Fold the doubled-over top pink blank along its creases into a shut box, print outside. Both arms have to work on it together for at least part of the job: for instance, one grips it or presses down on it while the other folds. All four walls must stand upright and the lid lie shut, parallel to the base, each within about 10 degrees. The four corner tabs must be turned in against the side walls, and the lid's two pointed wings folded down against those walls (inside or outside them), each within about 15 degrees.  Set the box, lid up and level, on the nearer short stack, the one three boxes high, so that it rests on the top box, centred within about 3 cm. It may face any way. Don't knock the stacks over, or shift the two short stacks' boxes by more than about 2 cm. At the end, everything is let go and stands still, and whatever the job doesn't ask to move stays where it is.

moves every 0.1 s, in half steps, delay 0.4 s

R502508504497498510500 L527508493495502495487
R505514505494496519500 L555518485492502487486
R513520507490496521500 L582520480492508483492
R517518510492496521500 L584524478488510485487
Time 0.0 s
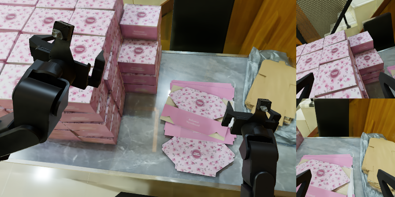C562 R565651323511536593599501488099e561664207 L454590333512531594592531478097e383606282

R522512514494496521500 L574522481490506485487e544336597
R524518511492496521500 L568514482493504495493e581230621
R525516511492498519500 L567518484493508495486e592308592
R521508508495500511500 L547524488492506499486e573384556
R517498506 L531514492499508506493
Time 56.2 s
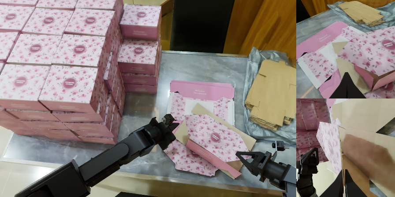C562 R565688294430544556535590474002e585653191 L517680321575541552556502417000e412651260

L516504514
L516506512
L513506510
L509506505
L506504503
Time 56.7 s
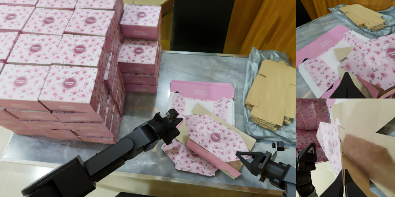C562 R565688294430544556535590474002e585653191 L519680324575541552556502417000e415651262

L506504501
L506504501
L504502502
hold
hold
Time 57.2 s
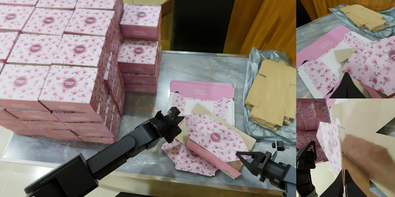C562 R565688294430544556535590474002e585653191 L520680325575542552556501417000e417651263

hold
L506518499
L512534499
L506550501
L498556500
L494556499
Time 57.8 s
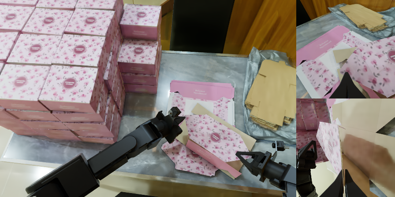C562 R565688294430544556535590474002e585653191 L521681325575541552557500418000e418652263

L497554494
L510548487
L516546480
L519540476
L517534476
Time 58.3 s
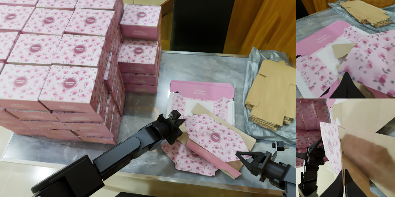C562 R565688294430544556535590474002e585653191 L522691326575541552557500418000e421653263

L516526478
L513524476
L509522477
L509522475
L509522473
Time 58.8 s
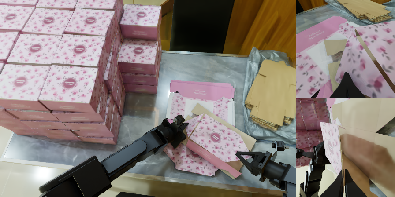C562 R565688294430544556535590474002e585653191 L527697324575541552557500417000e426654263

L511520473
L513518472
L507516475
L504516479
L498516482
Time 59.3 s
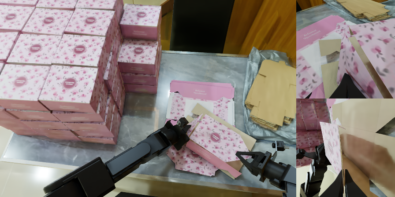C562 R565688294430544556535590474002e585653191 L529698323575541552557500418000e428655263

L498514482
L498512482
L498512482
L500510486
L499504494
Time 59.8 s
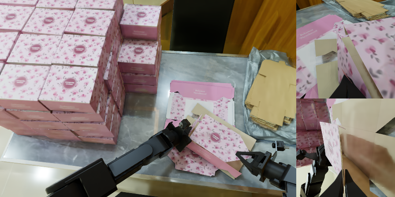C562 R565688294430544556535590474002e585653191 L531699322575541552557500418000e429655262

hold
hold
L472492499
L443486499
L424480489
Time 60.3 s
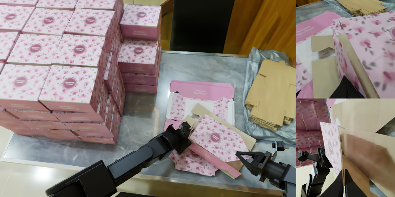C562 R565688294430544556535590474002e585653191 L531701320575542551556500417000e428656261

L414482488
L425476479
R496494500500500498499 L437468475
R494486503498500496499 L435466476
R495484505 L452474486
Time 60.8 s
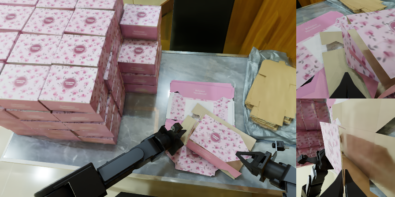C562 R565688294430544556535590474002e585653191 L517699317574542552557501418000e417654257

R487470510501496492499 L460478489
R483466512497498488499 L463476490
R470448520496496486499 L473476491
R465436528498496484499 L473488497
R456426539500494482499 L488490501
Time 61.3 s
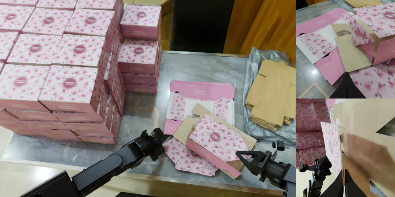C562 R564686294432548555536588468002e585653192 L505694312575542552556501417000e404651252

R452426540498494480499 L496490500
R445430543498494482499 L496494502
R443434543500494482499 L494496503
R457454531501494488499 L494496503
R453460532501494490499 L494498503
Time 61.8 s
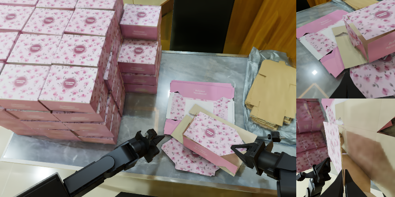C562 R556676300439562549547579459002e587653200 L502692311575541552556501417000e401650251

R450470534494498485499
R451466532499494490499
R444466537501494492499
R442480537495498489499
R439482529497494492499
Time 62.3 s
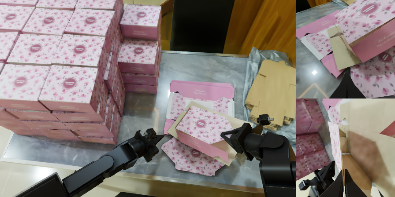C562 R546668308447572544556569455002e588653218 L502692311575541552556501417000e400649250

R444480541499496490499
R450498538492500487499
R432502540488494483499
R440496541490496481499e479462607
R458500533490496483499
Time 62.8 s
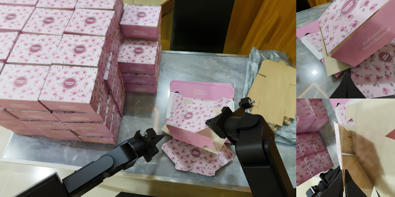C562 R537664315453578542562563453002e587650236 L501692311575541552557500417000e400649250

R469504524490498485499
R472508517490498487499
R470504518494498487499
R478502517495500489499
R483504510497498492499
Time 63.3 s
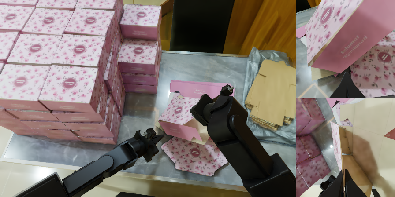C562 R526665322464588532570548448002e583644255 L501692311575541552557500417000e400649250

R489508507495498493499
R487508508495500493499
R483512508495500491499
R485510506495498493499
R488512503495498495499e494486519
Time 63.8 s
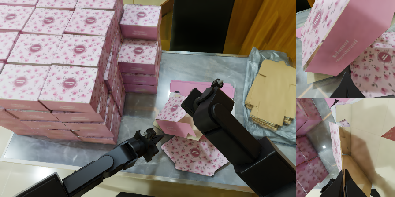C562 R522664325470591528574541446002e581638265 L501692311575541552557500417000e400649250

R492514503495500495499
R496514498495500495499
R497514494
R495514495
R495514495
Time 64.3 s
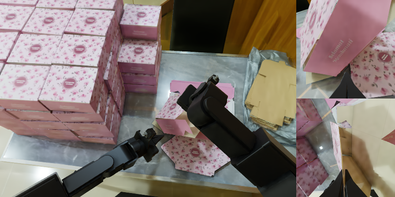C562 R520664327473593526576537446002e579635270 L501692311575541552556500417000e400649250

R495514495
R495514495
R495514495
R495514495
R500504496498498498499
R502494500500498500499
R511490495
R521488487
R545490474
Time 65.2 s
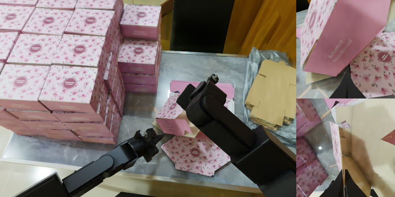C562 R520664327474593525576536446002e581634270 L501692311575541552556500417000e400649250

R556490463
R549494468
R546500462
R549498458
R552498462
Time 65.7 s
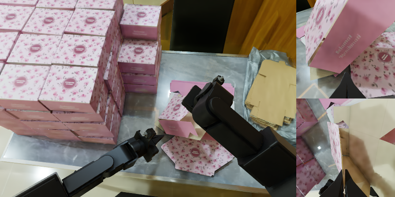C562 R528662324475593525576535446002e586632268 L501692311575541552556500417000e400649250

R549500468
R535498470
R523502477e529494472
R516506486e520496482
R507502495
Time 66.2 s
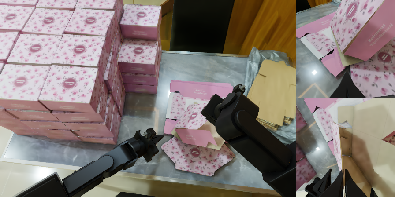C562 R540663316475594525576535445002e597632259 L501692311575541552556500417000e400649250

R502504498
R502508496
R502508498
R492506503
R481502508
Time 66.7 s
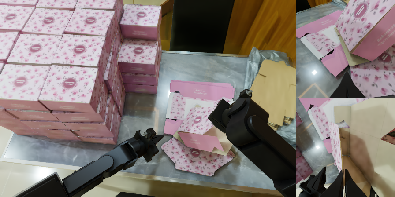C562 R542664313474593524576535445002e600631255 L501692311575541552556500417000e400649250

R468498516
R454500520
R451504524
R451506526
R453512526498500496499
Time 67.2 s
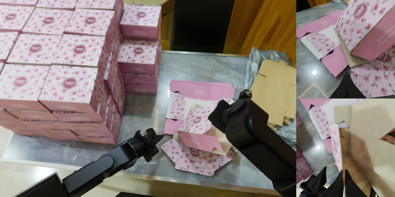C562 R541664314473593525576536445002e598632256 L501692311575541552556500417000e400649250

R454514524
R471514513
R477512513
R478512515
R476514515
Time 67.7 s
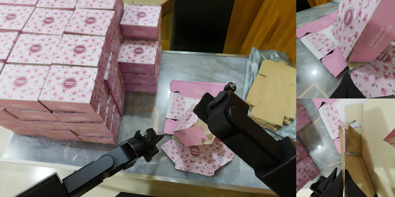C562 R529663321473593525576536446002e590633264 L501692311575541552556500417000e400649250

R479514511
R485512510
R487512508
R487512508
R491510505
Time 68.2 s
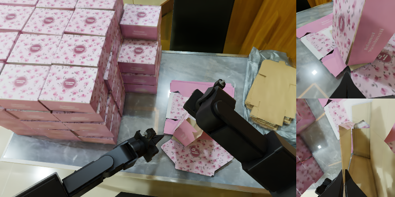C562 R524665323473593524576536446002e585634268 L501692311575541552556500417000e400649250

R489510505
R489508507
R489506507
R495506505
R498506502
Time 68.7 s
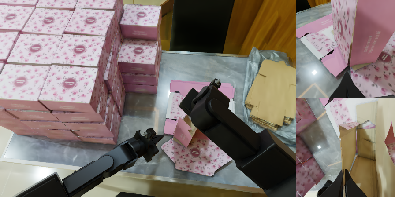C562 R522667325474593524576535445002e582634269 L501692311575541552556500417000e400649250

R498504502
R498504502
R498504502
R500504500
R502504500
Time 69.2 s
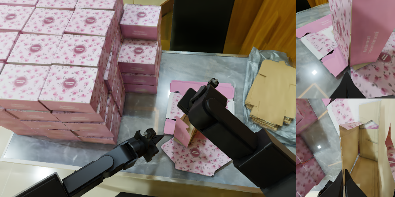C562 R521667325474593524576536446002e581635269 L501692311575541552556500417000e400649250

hold
R511498495
R519494490
R532488478
R545484470502500502499
R542488467502496502499
R528490462500494502499
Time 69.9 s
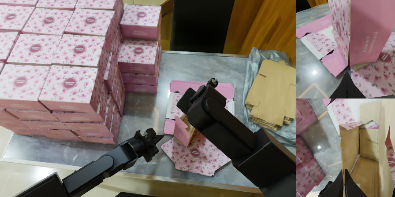C562 R521667325474594524576535445002e582634268 L501692311575541552556500417000e400649250

R507490473502490502499
R490490483502486504499
R482496482500486504499
R484496482498488502499
R488496485498492502499
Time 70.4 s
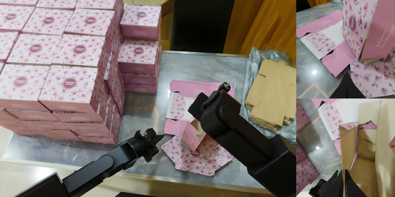C562 R530665320475594525577534446002e589633265 L501692311575541552556500417000e400649250

R495494491
R514490484505496509499
R533488474510498517499
R558496461511502523499
R565502454513502525499
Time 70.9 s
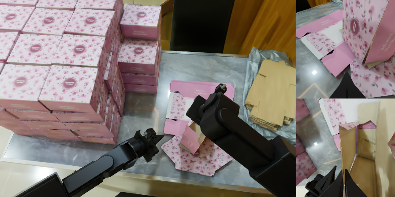C562 R527666318474594522580534451002e591634261 L501692311575541552556500417000e400649250

R567510454513502527499
R571518451511502527499
R552518464504506514499
R554528461501506512499
R551538458506500519499
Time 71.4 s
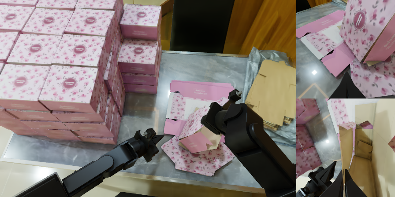C562 R536664312455583533573556461002e597641242 L501692311575541552556500417000e400649250

R554540459498506514499
R558550463497508512499
R552558462504502520499
R545558458496506515499
R544566463491506511499
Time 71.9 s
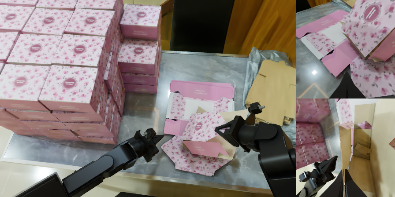C562 R547665306442571541563570467002e599646218 L501692311575541552556500417000e400649250

R537542471508500519499
R536522484506504513499e487504459
R538536481499506512499
R521522491510500515499
R523522491506504515499
